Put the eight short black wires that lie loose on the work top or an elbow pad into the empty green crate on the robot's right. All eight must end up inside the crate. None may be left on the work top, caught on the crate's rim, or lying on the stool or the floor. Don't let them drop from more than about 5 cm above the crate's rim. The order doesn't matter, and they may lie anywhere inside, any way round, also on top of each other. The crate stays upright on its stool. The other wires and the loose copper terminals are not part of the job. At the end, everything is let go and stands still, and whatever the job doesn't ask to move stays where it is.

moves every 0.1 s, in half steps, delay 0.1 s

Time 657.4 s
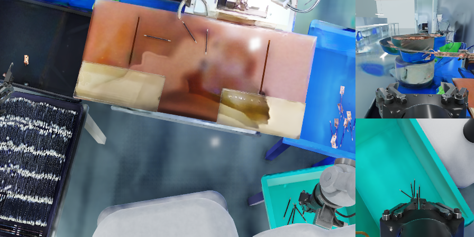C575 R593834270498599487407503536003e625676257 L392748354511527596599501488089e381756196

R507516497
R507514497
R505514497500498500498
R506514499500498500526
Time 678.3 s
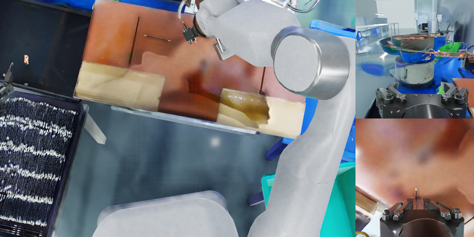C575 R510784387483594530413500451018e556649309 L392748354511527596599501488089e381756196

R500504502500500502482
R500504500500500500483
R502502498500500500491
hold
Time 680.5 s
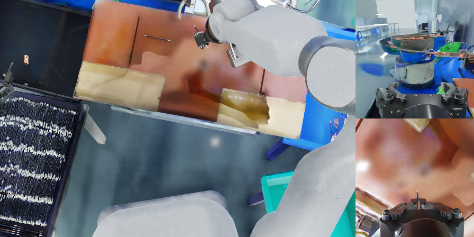C575 R519774376485595529410499457003e566640299 L392748354511527596599501488089e381756196

R540500438492514499498e517474466
R538500439494512499498e514474466
R542498438494514499498
R542498438494514501498
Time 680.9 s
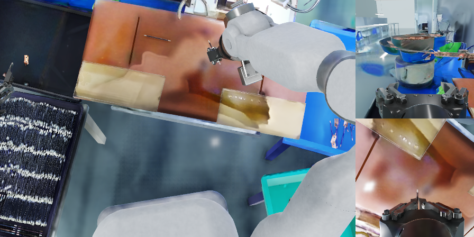C575 R528774364489596526406498466003e571636292 L392748354511527596599501488089e381756196

R540498440494514501498
R540498438494514499498
R538498437494514499498
R540498438492514501498
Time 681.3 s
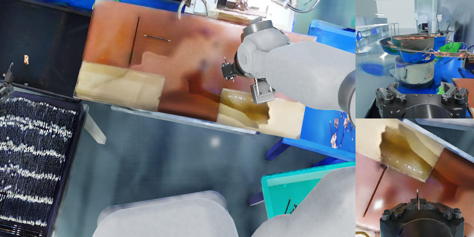C575 R535773353491597523403497474003e576632286 L392748354511527596599501488089e381756196

R540498438492514501498
R540498440494514499498e514482460
R540498438494514499498
R542498438494514501498
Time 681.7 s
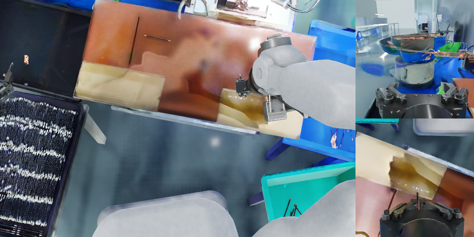C575 R545773340494598519401497486003e581629276 L392748354511527596599501488089e381756196

R540498440494514501498
R540500438494514499498
R540500438494514499498
R538500439494514501498
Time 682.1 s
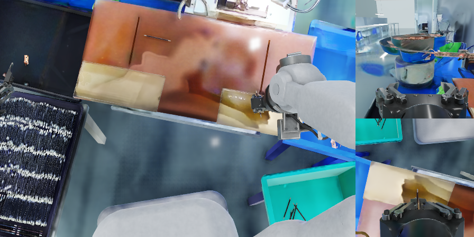C575 R554773328496599515400496496003e584627267 L392748354511527596599501488089e381756196

R538504439494516501498
R540508438492516501498e501488466
R540510440492514499498e499488469
R540516441494514499498
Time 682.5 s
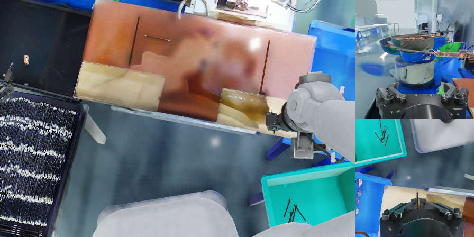C575 R562774317497599511400496505003e586625260 L392748354511527596599501488089e381756196

R540522441494514499498
R538524441494514501498
R535530447494514501498
R532538448494514501498
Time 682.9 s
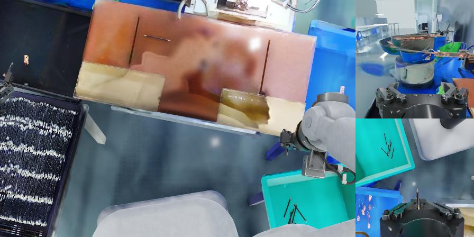C575 R571779305498600507401497517003e589626257 L392748354511527596599501488089e381756196

R532540448494514499498
R530546450492514499498
R528550452492514501498
R527552456494514501498
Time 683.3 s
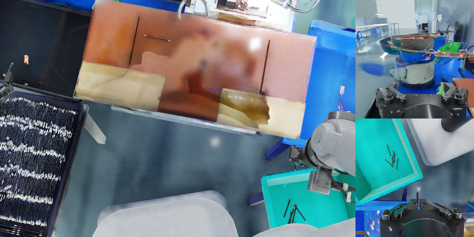C575 R577787296499600503403498525003e593629259 L392748354511527596599501488089e381756196

R526556462494516499498
R526560464492516499498
R526560466492514499498
R525560468494514499498
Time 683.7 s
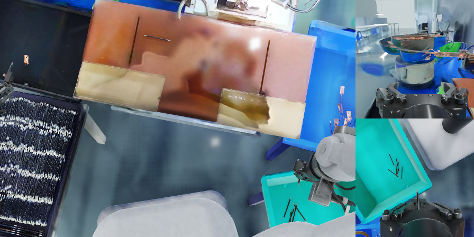C575 R583800288499600498407500536003e601639265 L392748354511527596599501488089e381756196

R523562467494514499498
R523562467492514499498e532556527
R523562469492514499498e533558523
R525562472494514499498
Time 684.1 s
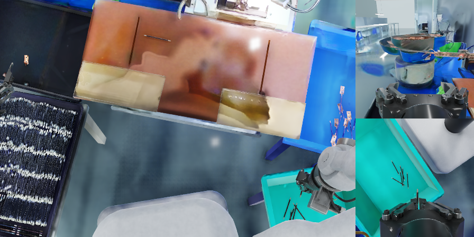C575 R587812281499600493411502545003e608650269 L392748354511527596599501488089e381756196

R522562473494516499498
R525562472494514499498
R522562473494514499498
R522556475494514499498
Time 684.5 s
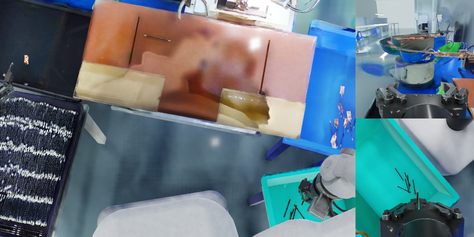C575 R592825275498599489416505554003e615662270 L392748354511527596599501488089e381756196

R514536488498510500498
R514530490
R512530490498504498498
R510528487
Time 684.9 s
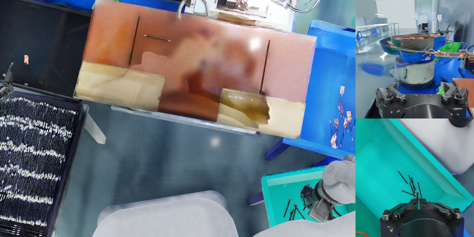C575 R594833272498599487419506558003e619670268 L392748354511527596599501488089e381756196

R507522493
R507518493500502500498
R507514495
R507514497500502500498
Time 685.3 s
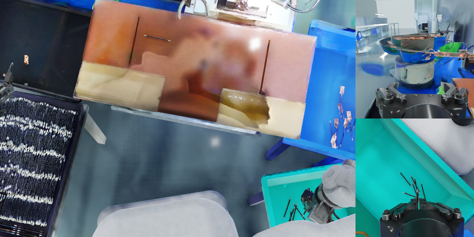C575 R595836270498599487419506559003e621675266 L392748354511527596599501488089e381756196

R505514497
R503510496498502500498
R503508496498502500526
R502508498500502500526
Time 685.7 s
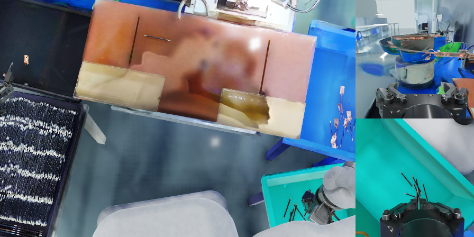C575 R596838269498599486420507560005e622677265 L392748354511527596599501488089e381756196

R502504498500500500520
R500502500500500500505
hold
hold
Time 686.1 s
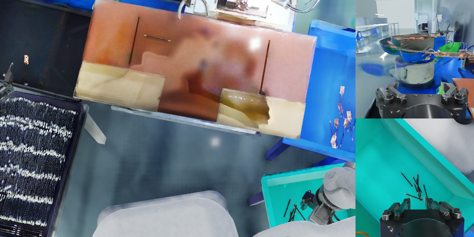C575 R597839269498599486420507560028e623677265 L392748354511527596599501488089e381756196

R490474513
R480450523
R466422537502508502500
R455406539499516504500
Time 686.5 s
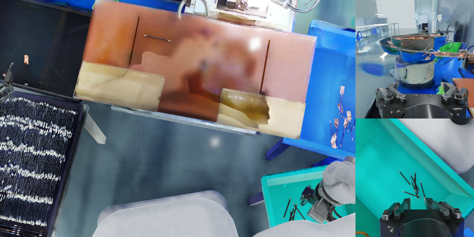C575 R593830273497599486422506563028e618668267 L392748354511527596599501488089e381756196

R454398545499518504500
R454398545501520504500
R457398544501520504500
R457398542499520504500
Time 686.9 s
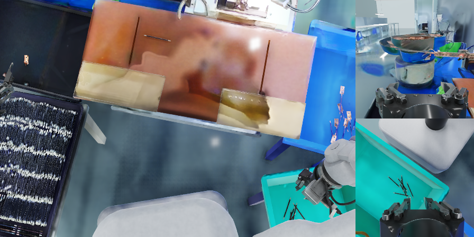C575 R584809282492599487432504574028e608649267 L392748354511527596599501488089e381756196

R458398546501520504500
R456398550501518504500e436420470
R453402553501518504500e437430474
R450408557501520504500
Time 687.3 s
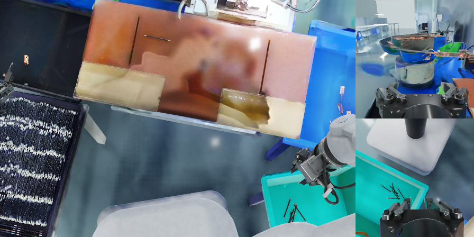C575 R576788292487598488444503583028e597634262 L392748354511527596599501488089e381756196

R443418564501520504500
R438426573501518504500
R445448568502514502500
R454466560502512500500
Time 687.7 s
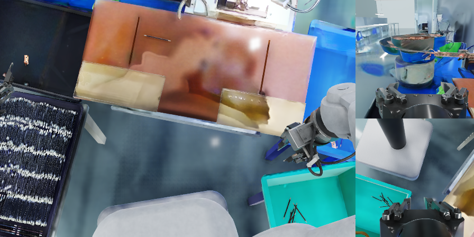C575 R563774305482598490457501590028e588626260 L392748354511527596599501488089e381756196

R458474550500512502500
R457482552500512502500
R455488556502512502500
R453492553500512502500
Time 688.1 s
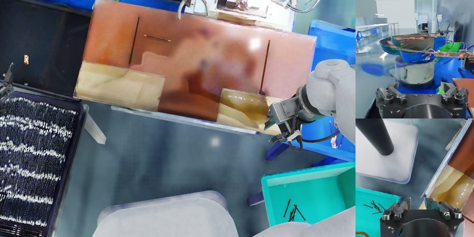C575 R554770315479597492465500594028e584626265 L392748354511527596599501488089e381756196

R453496553500512502500
R453500555500512502500
R453502553500512502500
R453506553500512502500
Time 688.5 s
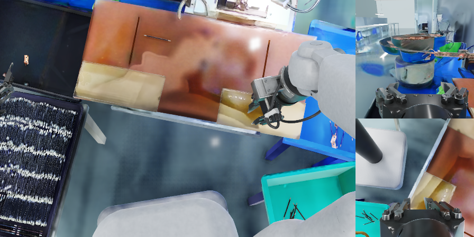C575 R544769326477597494474500597028e581628273 L392748354511527596599501488089e381756196

R453508553500512502500
R453508553500512502500
R453506555502512502500
R451506555502512502500
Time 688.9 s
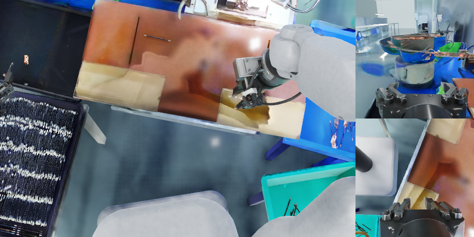C575 R536771335475597495482500598028e577630281 L392748354511527596599501488089e381756196

R451508553500512502500
R451508555500512502500
R451508555500512502500
R451506555500512502500
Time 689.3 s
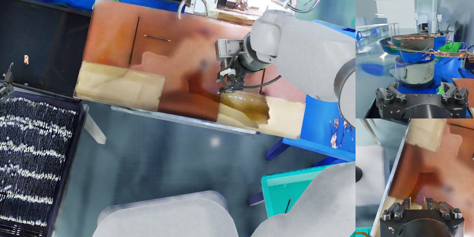C575 R524772347473596498492500600028e571634291 L392748354511527596599501488089e381756196

R451506555499512504500
R451506555501512504500
R453508553500514502500
R451508555500514502500
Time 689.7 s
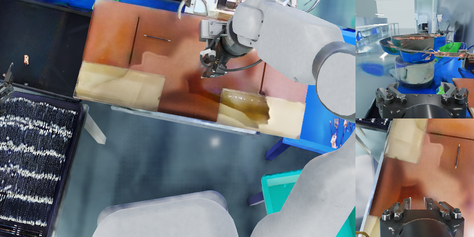C575 R515774358470596501502500600028e565638298 L392748354511527596599501488089e381756196

R450506557500512502500
R451506555500512502500
R449506555502512502500
R449508555501512504500
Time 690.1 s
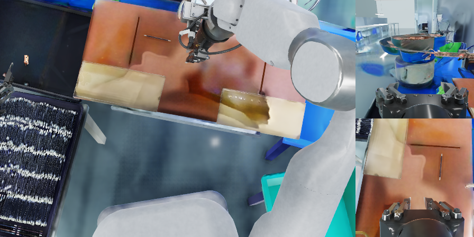C575 R505775369469595503511500599028e559644304 L392748354511527596599501488089e381756196

R453508551499512504500e487538530
R473504532500508502500e503528521
R474502526500506502500
R475502528500508502500
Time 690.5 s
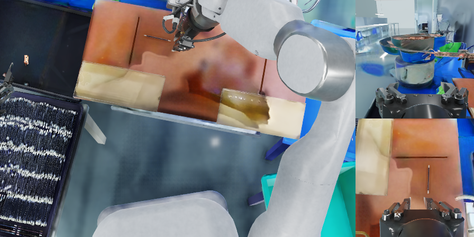C575 R498776377468595505517500598028e556649309 L392748354511527596599501488089e381756196

R471504528500506502500
R478502523500506500500
R481502517e506522511
R484500514500504502500e513522510
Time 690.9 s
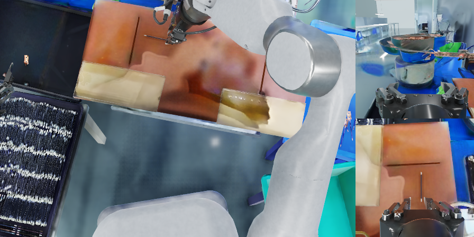C575 R494777381468595507521500598028e554652311 L392748354511527596599501488089e381756196

R488502512
R488502510
R489502508
R489500506500504500500
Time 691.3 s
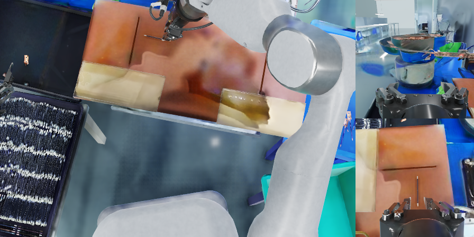C575 R492777384467594507522500597028e554655313 L392748354511527596599501488089e381756196

R489500506
R491500503e505510505
R496502501e508510503
R498500500
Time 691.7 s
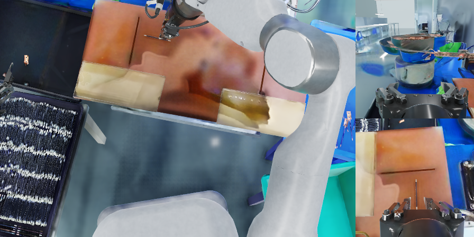C575 R491777385467594508524500597028e554656313 L392748354511527596599501488089e381756196

hold
hold
R486520502500500502489
R473538506500500502489
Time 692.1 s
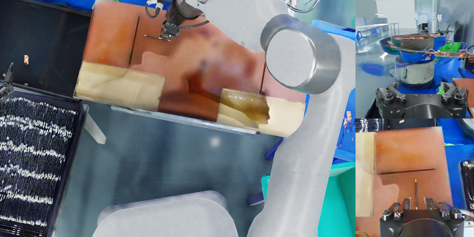C575 R490778385467594508524500597025e554657314 L392748354511527596599501488089e381756196

R478544501498500500492
R490534500
R497522504
R498514500e509516506
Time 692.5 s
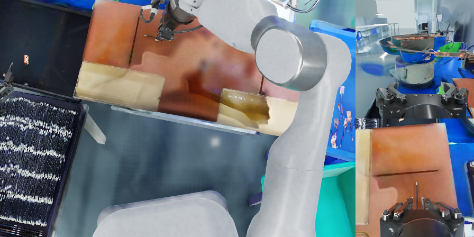C575 R487786385467594507524501597017e552661317 L392748354511527596599501488089e381756196

R498506500500500500483e510510504
R498504500500500502483
R500502500500500500491
hold
